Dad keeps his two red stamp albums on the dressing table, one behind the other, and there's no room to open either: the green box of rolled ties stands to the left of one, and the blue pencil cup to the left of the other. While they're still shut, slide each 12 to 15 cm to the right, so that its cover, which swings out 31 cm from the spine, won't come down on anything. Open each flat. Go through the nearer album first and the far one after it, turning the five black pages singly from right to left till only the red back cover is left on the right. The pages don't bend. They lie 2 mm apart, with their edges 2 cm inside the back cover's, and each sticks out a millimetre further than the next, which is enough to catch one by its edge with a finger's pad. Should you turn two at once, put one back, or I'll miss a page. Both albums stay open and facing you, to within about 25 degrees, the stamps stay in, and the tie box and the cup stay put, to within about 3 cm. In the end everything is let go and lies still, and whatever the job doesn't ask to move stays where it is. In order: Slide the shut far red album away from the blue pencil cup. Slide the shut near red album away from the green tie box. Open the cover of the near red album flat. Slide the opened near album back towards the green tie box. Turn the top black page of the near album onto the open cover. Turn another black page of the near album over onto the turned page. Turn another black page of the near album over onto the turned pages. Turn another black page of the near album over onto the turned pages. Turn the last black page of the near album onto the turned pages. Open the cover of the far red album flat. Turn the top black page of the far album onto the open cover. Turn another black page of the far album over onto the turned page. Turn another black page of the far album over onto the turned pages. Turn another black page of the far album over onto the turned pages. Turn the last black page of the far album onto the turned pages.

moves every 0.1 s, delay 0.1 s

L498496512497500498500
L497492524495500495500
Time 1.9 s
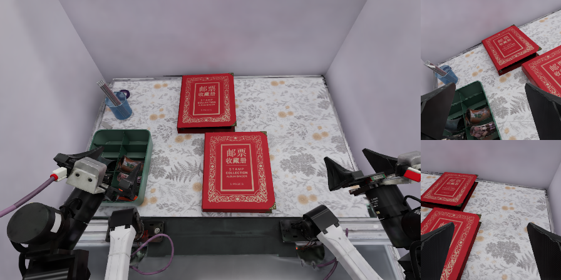C559 R581618311481494598598497519093 L448613308533501594592524468093

L494487549490499491500
L492480568487498488500
L492478581488497486500
L494477585490496486500
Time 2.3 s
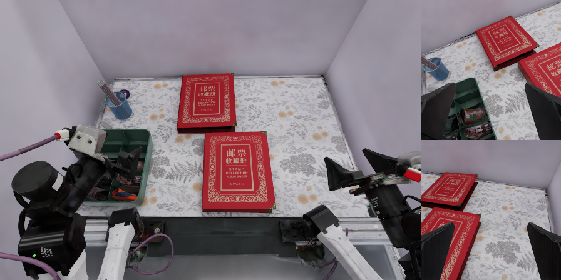C559 R581618311481494598598497519093 L446614324534515593593511464093

L496483584492494486495
L498483581495493487495
L501488580497493488494
L503493579497493488500
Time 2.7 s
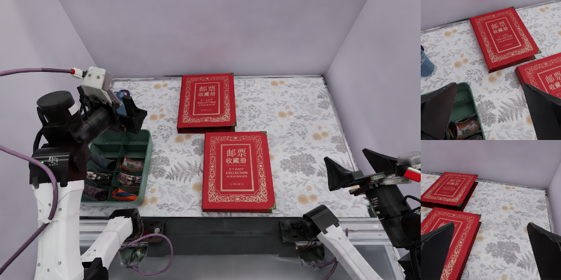C559 R581618311481494598598497519093 L445618352533532589594492468088

L505501578497493489500
L508504576497493489500
L511508574499493490500
L512513573499493490500
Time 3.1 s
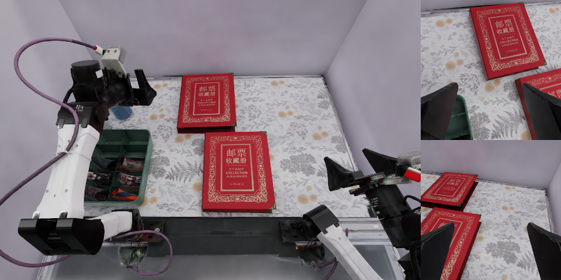C559 R581618311481494598598497519093 L447629377531544584595479476086

L513520570498493490500
L514524568498492491500
L516528565499492492500
L518531562499492492500
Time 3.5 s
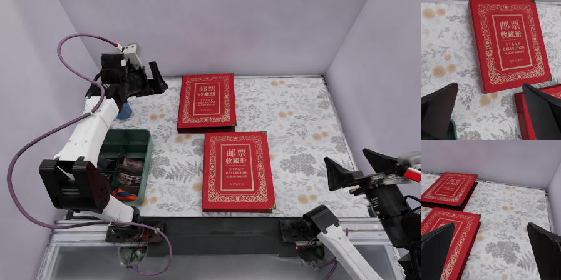C559 R581618311481494598598497519093 L451647397530554579594469486086

L518535558499492492495
L518538556500492493495
L518537550501492494495
L518535546502493494500
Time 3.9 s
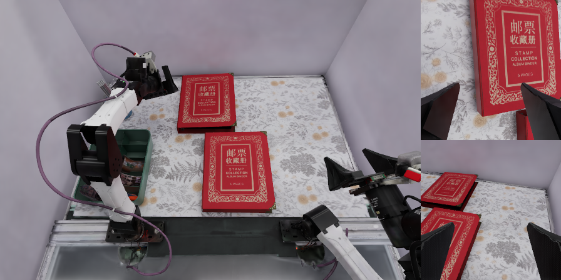C559 R581618311481494598598497519093 L457669412528562573593463496082

L515525539504495495500
L512516535507496496500
L509510531509497497500
L509508530510497498500
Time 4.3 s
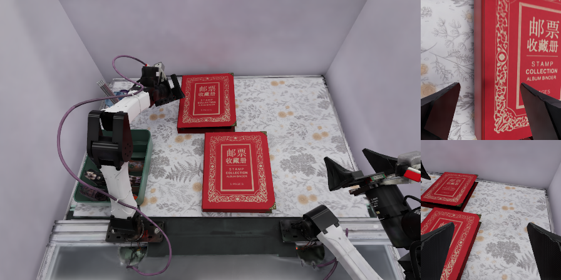C559 R581618311481494598598497519093 L461687419527566570592461502080

L510509527510498498500
L509511525509499498500
L507501520509499498500
L505492516508499499500
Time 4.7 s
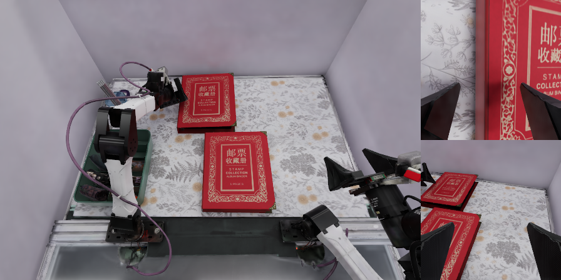C559 R581618311481494598598497519093 L462696423527565571592460502080

L504484512508499499500
L504482511507499499500
L504484509506499499500
L504485508506499499500
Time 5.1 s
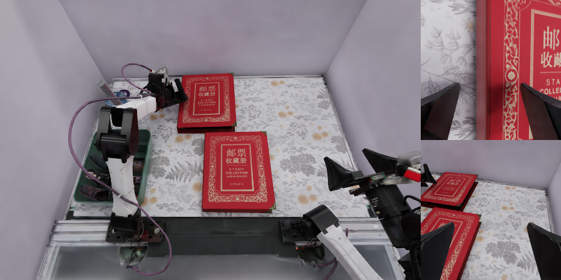C559 R581618311481494598598497519093 L462697425526563573591460502080

L504485507505499499500
L502487506504500499500
L500490504
L499491503
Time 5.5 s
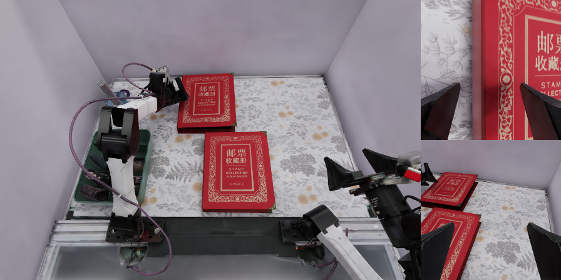C559 R581618311481494598598497519093 L464695426526561575591459501080

L499491503
L499492502
L499492502
L499493502
L499493502
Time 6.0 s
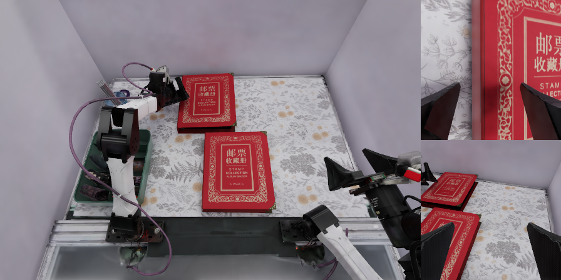C559 R581618311481494598598497519093 L464695427527560575591459501080

L500495501
L500497500
L500498499
L499499499
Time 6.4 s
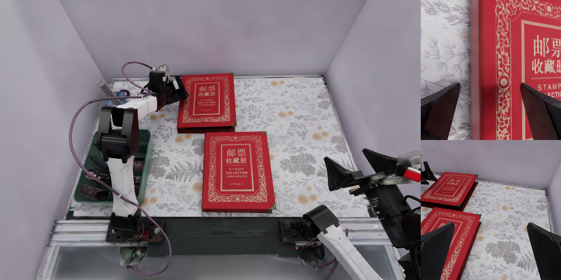C559 R581618311481494598598497519093 L464694427527559576591459500080

L499498499
hold
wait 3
L500502498
L500503498
